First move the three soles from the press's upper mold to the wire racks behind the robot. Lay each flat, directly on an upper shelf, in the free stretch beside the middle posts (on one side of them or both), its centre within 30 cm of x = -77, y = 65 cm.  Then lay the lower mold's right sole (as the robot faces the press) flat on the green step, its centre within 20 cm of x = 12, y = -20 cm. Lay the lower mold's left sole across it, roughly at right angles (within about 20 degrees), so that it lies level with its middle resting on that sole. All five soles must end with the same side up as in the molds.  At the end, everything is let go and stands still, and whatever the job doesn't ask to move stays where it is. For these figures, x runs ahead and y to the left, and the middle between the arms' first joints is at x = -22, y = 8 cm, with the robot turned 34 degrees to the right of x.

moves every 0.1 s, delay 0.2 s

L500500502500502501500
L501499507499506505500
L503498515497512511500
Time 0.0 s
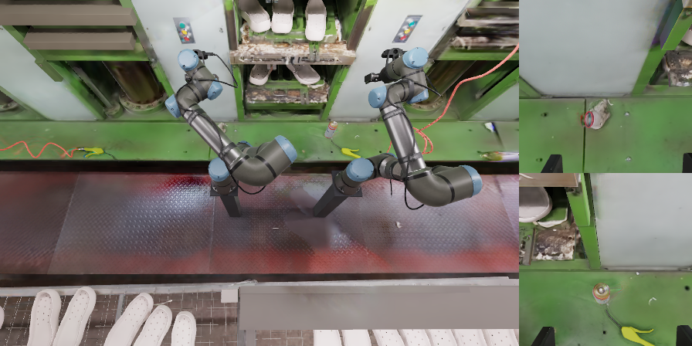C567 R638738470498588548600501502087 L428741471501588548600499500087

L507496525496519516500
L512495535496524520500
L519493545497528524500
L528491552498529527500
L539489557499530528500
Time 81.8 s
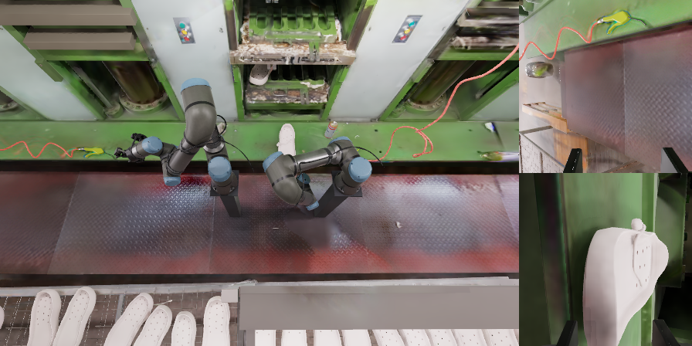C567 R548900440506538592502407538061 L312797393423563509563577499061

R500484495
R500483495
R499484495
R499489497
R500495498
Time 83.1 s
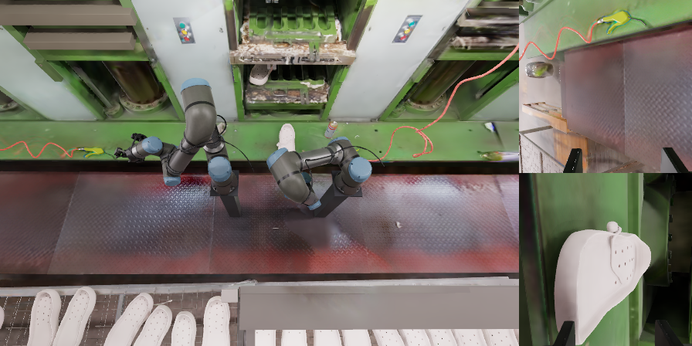C567 R545892434502540592504408540061 L312797393423563509563577499061

R438500387481482517500
R460499414485487511500
R482499456492493505500
R495500488498498502500
hold
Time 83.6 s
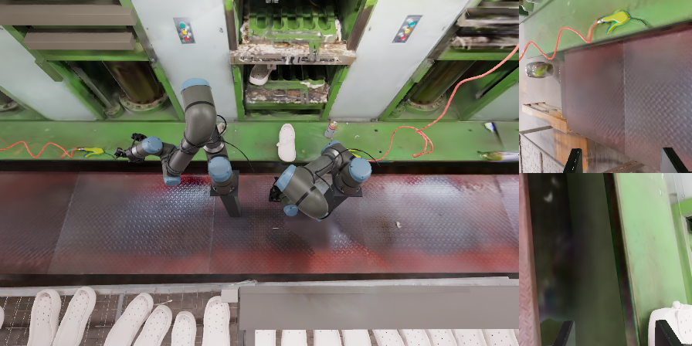C567 R521892394472557577512422562061 L312797393423563509563577499061

hold
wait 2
L501500504
L502502516500504499500
L505505534499508499500
L509508552498513499500
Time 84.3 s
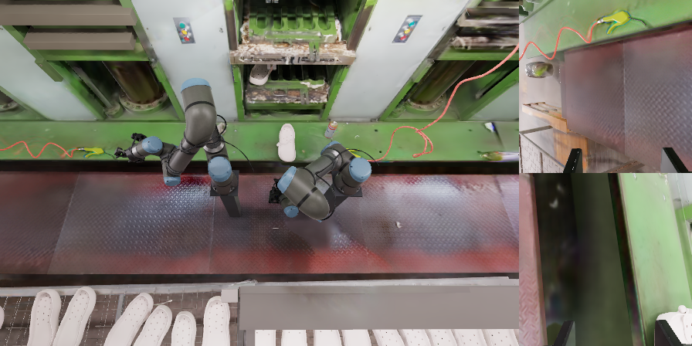C567 R521892394471557577512422562061 L312797395423563509563577498061

L515511568497517500500
L524513582496521500500
L534516593496524500500
L545517601495527500500
L557519605495529500500
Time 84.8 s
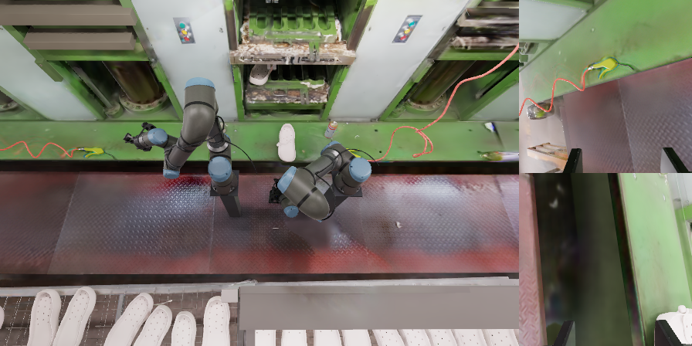C567 R521892394471557577512422562061 L321802426428564527560576477061

L570519607495532501500
L583520605495533501500
L596521600495534502500
L608521592494534502500
L617522581495535503500
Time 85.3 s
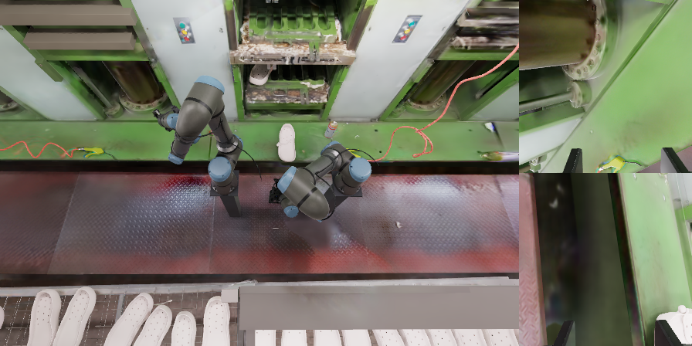C567 R521892394471557577512422562061 L354810472447567553540574446061

L622521568495535504500
L625521554496534504500
L626519541496533504500
L622518528497531504500
L616516517497529504500
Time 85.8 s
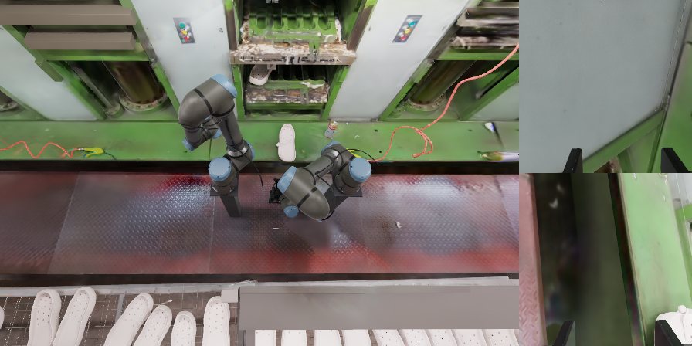C567 R521892394471557577512422562061 L409820501477569569501571429061

L606515507498526504500
L594513499498524503500
L580512494498520503500
L565509492499517502500
L548507492499512502500
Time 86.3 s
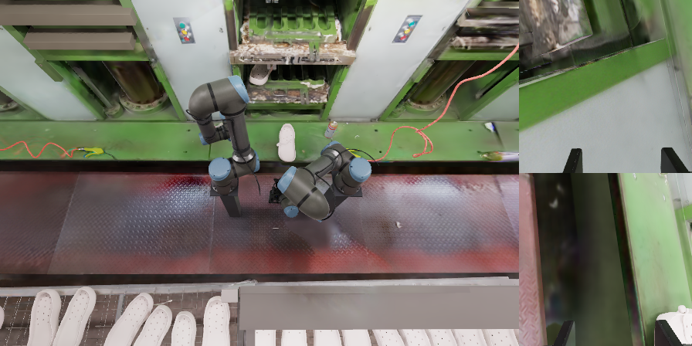C567 R521892394471557577512422562061 L455826503501571571469568433061

L529504494500507501500
L513502497500503501500
L503501499
hold
hold
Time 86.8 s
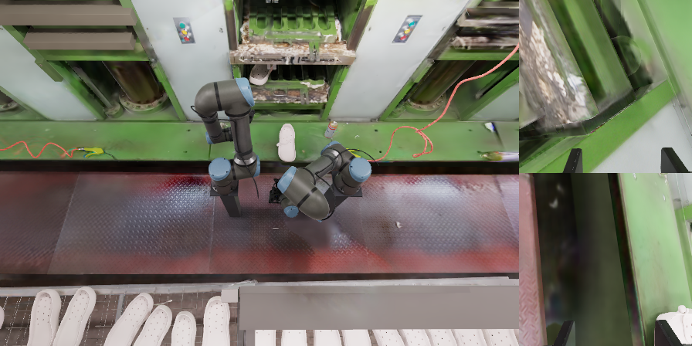C567 R521892394471557577512422562061 L468828501508571570460567437061

hold
L504495513502500497500
L513481543509501491500
L526465577518503483500
L536455592522505479500
L538457582521506479500
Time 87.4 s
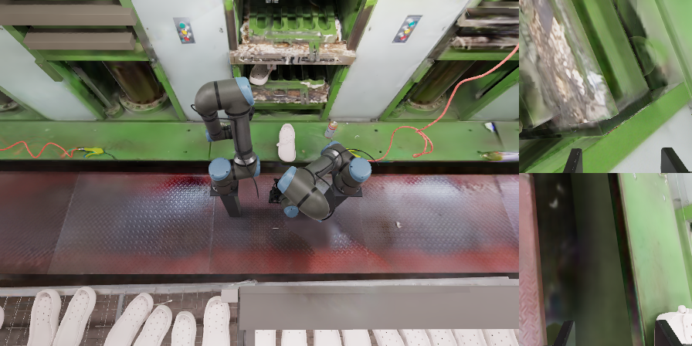C567 R521892394471557577512422562061 L472822514515563576466576444061

L529468555514505485500
L515485525507503492500
L505496506
hold
hold
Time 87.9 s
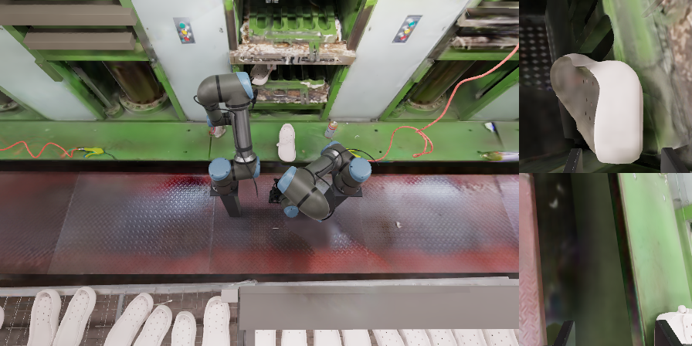C567 R521892394471557577512422562061 L484810536532542585481591463061

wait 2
L502502505499500501500
L505504510499499501500
L505504511
L506505511
L505505512499499500500
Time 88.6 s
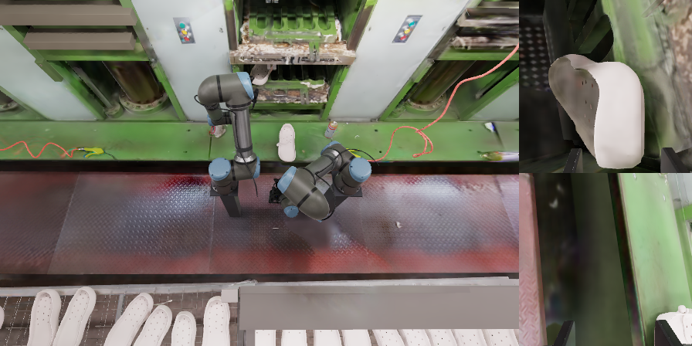C567 R521892394471557577512422562061 L485811539530543585481590462061

L505504511
L504504511
L504506512
L504506511
L504506511
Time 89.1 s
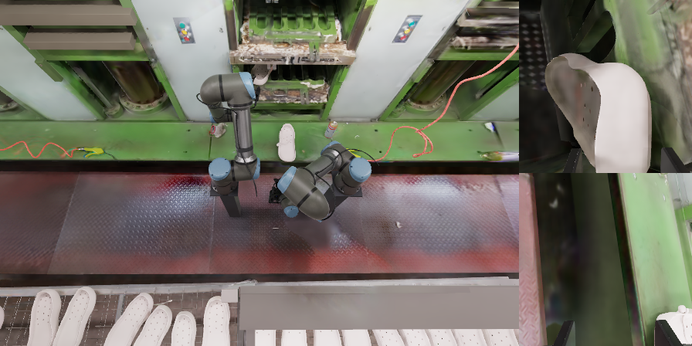C567 R521892394471557577512422562061 L487813543530543585481590461061

L504505511
L504505511
L502503506
L501501502
L500500501500500500460
